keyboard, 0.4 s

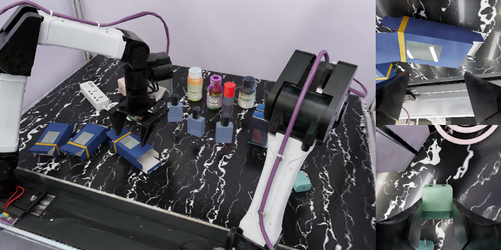R 300 611 667, -14 78 61, 98 1 21, 41. L -155 572 667, -3 100 -3, 86 0 -51, 86. Camera 651, 0 63 78, 100 0 0

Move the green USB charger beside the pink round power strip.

R> x6 L> s1 q44 j2
